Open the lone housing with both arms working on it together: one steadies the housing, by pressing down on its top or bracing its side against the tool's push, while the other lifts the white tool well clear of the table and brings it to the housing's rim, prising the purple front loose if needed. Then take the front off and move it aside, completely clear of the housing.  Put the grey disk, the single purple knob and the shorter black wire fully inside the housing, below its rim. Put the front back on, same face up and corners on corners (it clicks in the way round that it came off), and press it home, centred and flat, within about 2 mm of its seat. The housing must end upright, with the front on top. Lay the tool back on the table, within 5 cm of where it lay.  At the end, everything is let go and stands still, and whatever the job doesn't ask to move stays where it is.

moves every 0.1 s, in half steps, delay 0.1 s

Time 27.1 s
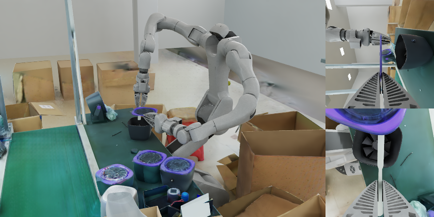C520 R461684740488599496401488491011e490562808 L477665676437502578501600498004e600623609

R437498497499496502490 L543470450
R436500490499494502490 L544480448503492499496
R432502482500494500490 L542486443503488499496
R432506482500494500490 L544498443501486498496
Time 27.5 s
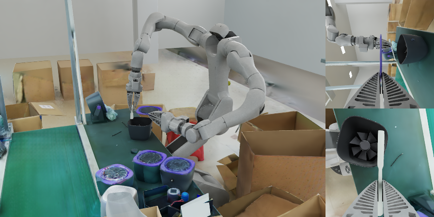C520 R447683737487599495402487488011e489561806 L484660664433501574500600498004e607615606

R460508492 L529500468503492499496
R462508493503496499490 L529506468503492499496
R447508487503494499490 L533500450503488499496
R432508482502494501490e484528469 L539502438501486498496
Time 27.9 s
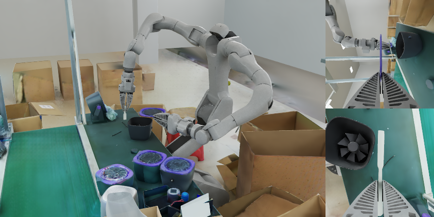C520 R435682734487599494402486484011e486563800 L490659652426501567500600498004e615608606

R461508490e489524483 L529506468501492498496
R465512490501496498490 L527508467503492499496e533504510
R448510484501494498490 L531498449504488501496e542506513
R433508480500494500490 L544508443505486498496
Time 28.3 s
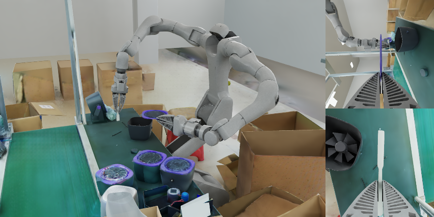C520 R426683732487599494403486482011e484566795 L494658643422501563499600498004e620605606

R460508486 L532514471503492497496
R467518486500494500490 L529510468501492496496e531508513
R457530484500492500490 L532500448502488501496e539508516
R447538481500494500490 L542510441503486497496
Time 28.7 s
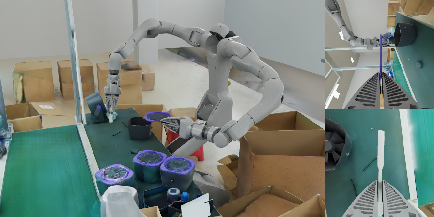C520 R416686729487599494403486479011e482571789 L500658634418501557500600498004e627605608

R467552486 L543510439503486497496
R484562492 L542506441503486499496e535504515
R493566495e500562483 L541506440503486499496e536510519
R497566497e503560486 L541504438504486499496
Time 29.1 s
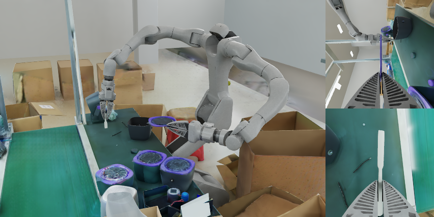C520 R409695726486599493404485478011e481581783 L507659621413502549501600498004e633604610

R508576507 L541504438504486501496
R505572504 L541504438502484501496
R505554498 L539504438503484499496e530508517
R505540498 L541504438503486499496e526512518
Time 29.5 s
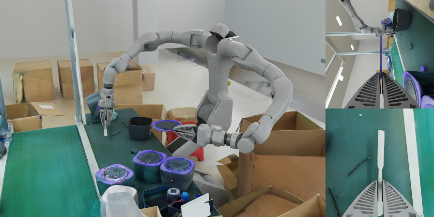C520 R410708727487599494403486479011e482590780 L515659608408501539501600499004e637604613

R503532497 L539504438503486499496
R503524497 L536498436502486501496
R503518497 L539500438502486501496
R501514498 L539502438502486501496e515510512
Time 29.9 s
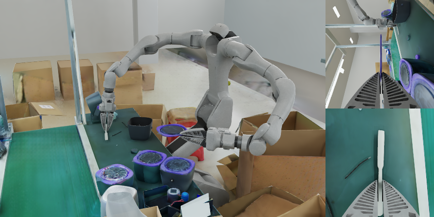C520 R410712727487599494403486479011e482593779 L522659595405501530501600499004e640605615

R501510498500498500514 L540502436502484501496e513512511
R501506496500498500514 L536496434501484503496
R501502496500498500512 L534498440502486501496
L524500464500492500496
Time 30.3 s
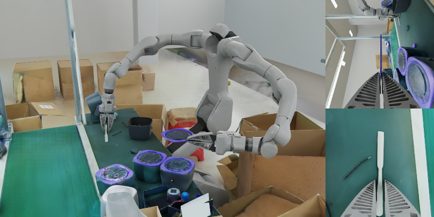C520 R410713727487599494403486479022e482594779 L530659581402501520501600500004e642606616

R501486498 L510498489
R501470498
R497472501 Le506514508
R496474505 Le506516508
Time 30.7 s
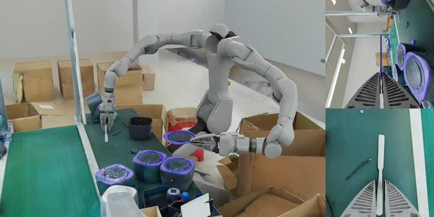C520 R410709726488599493404486477022e482591780 L530659580402502519501600499004e642606616

R498474506
R498474506
R498478506
R499484508
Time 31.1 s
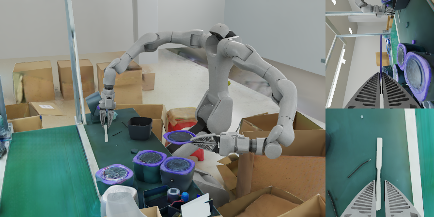C520 R410705725487599493404486477022e482589781 L530659580402501519501600500004e643607616

R499486508e500498511
R501488509
R502492507
R502494507
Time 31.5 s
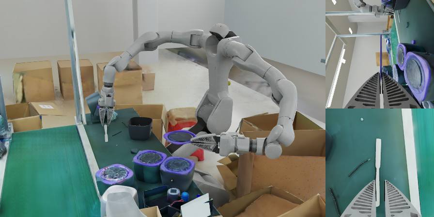C520 R410703726488599493404486478022e482588781 L530659580402501519501600500004e643607617

R501490504
R499492504
R499494504
R498496506
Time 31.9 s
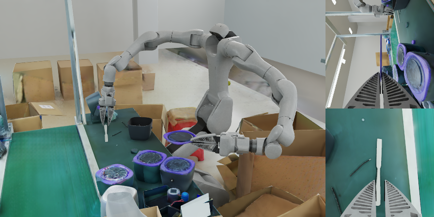C520 R411702726488599493404486477022e482588782 L530659580402501519501600499004e643607617

R498498506
R499498504
R499498504
R499498504
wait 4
R511504500501514498500
R521504495501526496500
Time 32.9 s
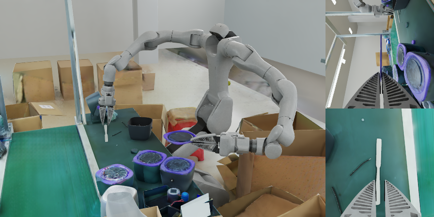C520 R411702728488599495402487484022e481588781 L530659580402501519501600499004e643607617

R528504482499532496500
R530508481500534494500
R533510484499534491500
R531510484498534493500
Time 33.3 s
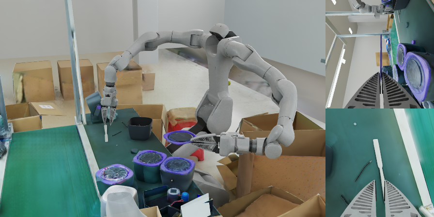C520 R415702725490599497401490505022e482589777 L530659580402501519501600499004e643607617

R531510485500534494505
R533510486500532494505
R533510486500532494505
R532510488501534492500
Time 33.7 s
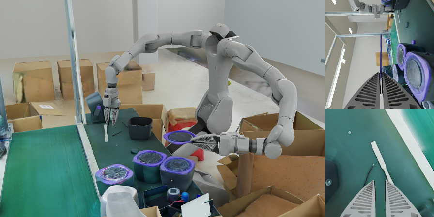C520 R420703723493600499404494528026e482592772 L530659580402501519501600499004e643607617

R530512487501532492500
R528512487500526494500
R526510488499520496500
R518508492499512497500
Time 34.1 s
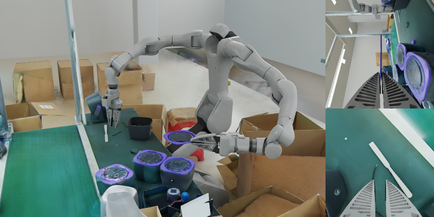C520 R424703722496600501411496546027e483595767 L530659580402501519501600499004e643607617

R515506493499510497500
R516506491498512495500
R515506493499514496500
R517506489499514496500
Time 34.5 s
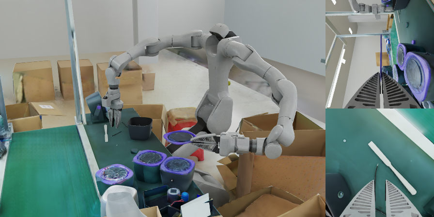C520 R426704721498600501415498553027e484596765 L530659580402501519501600499004e643607617

R519508490499514496500e502496488
R514506490499508497500e499494496
R494494487
R498496487
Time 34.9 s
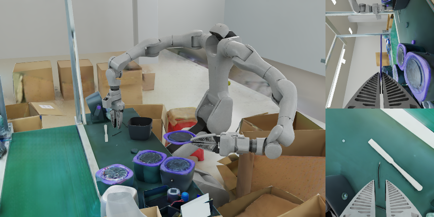C520 R429705721500600502419499558027e484596763 L530659580402501519501600499004e643607617

R498498493
R498498493
R500498494
R499500496
hold
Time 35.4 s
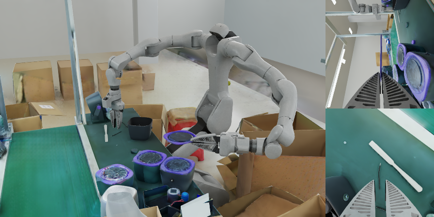C520 R428705720500600501418499558027e484596762 L530659580402501519501600499004e643607617

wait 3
R503508499
R503514497
R503520497498500499495
R503522497500500500495
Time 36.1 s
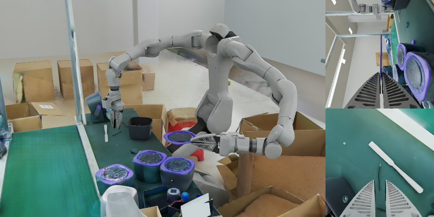C520 R428706720499600500419499558026e485597762 L530659580402501519501600499004e643607617

R504522499501500498492
R504522499
R501524504e501500496
R500524506e501500498
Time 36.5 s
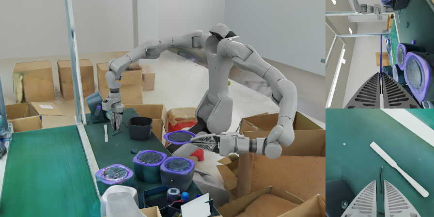C520 R430712720501600501419501559019e485599760 L530659580402501519501600499004e643607617

R492504493
R497504497
R499508502
R501512504
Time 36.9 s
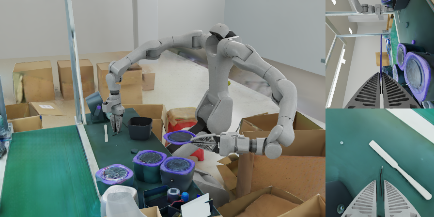C520 R429712718500600499419501558019e486599759 L530659580402501519501600499004e643607617

R502514507
R501512509
R499510508
R499508508
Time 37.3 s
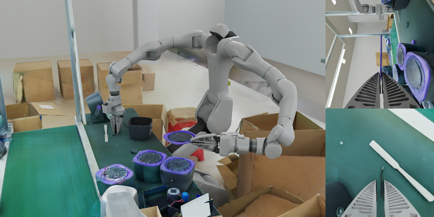C520 R429713718501600499419501559019e486600759 L530659580402501519501600499004e643607617

R499508508e496494505
R499508508e496492505
R494498498
R496502499
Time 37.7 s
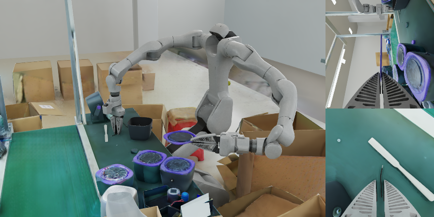C520 R429714719501600500419501558018e486599759 L530659580402501519501600499004e643607617

hold
R499502504
R501504503
R501504503
R501502503
R501502503
hold
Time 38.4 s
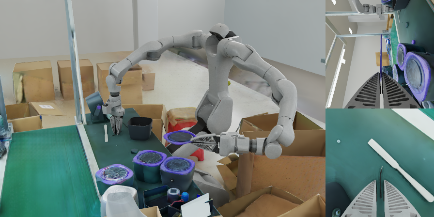C520 R429715719500600500419500558018e486599759 L530659580402501519501600499004e643607617

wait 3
R502502501
hold
hold
R500500500
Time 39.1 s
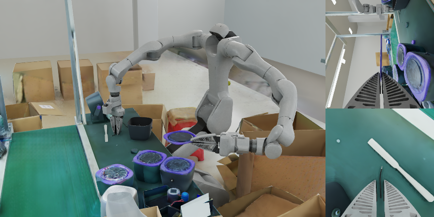C520 R429715719500600501419500558018e486599759 L530659580402501519501600499004e643607617

hold
hold
hold
hold
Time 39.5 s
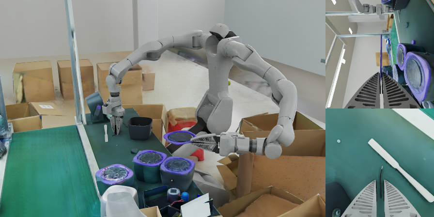C520 R429715719500600500419500558018e486599758 L530659580402501519501600499004e643607617

hold
hold
R499502502
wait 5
R499502502500500500487
R499502502500500500487
hold
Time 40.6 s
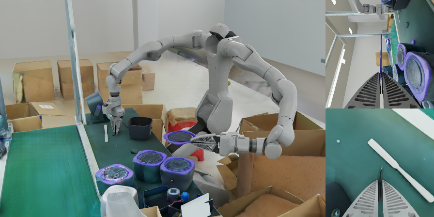C520 R429715719500600500419500558003e486599759 L530659580402501519501600499004e643607617

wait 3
R500496500
R500492500
R500478500
R500462500
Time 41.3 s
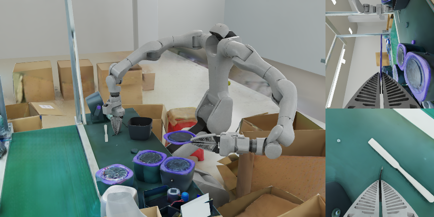C520 R429714720501600501418500558003e486598759 L530659580402501519501600499004e643607617

R497452497
R495452496
R496468494
R498482495
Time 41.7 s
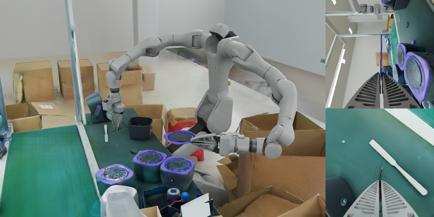C520 R429707720500600501418500558003e484594762 L530659580402501519501600499004e643607617

R499490496
R499492496
R500492494
R500492494
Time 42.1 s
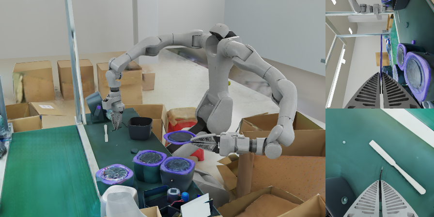C520 R429707720500600500419500558003e484593762 L530659580402501519501600499004e643607617

R499494496
hold
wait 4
R505458498
R511416498
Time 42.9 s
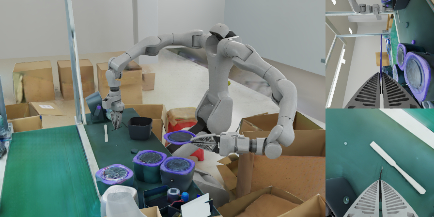C520 R430704719501600500419500558003e483590763 L530659580402501519501600499004e643607617

R518398498
R527400497
R547436493
R560472494
